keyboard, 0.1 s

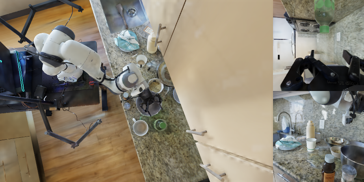R 114 1049 52, 50 30 -81, 85 0 53, 80. Camera 1372, -1 98 18, 100 1 0

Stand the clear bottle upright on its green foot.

> x1
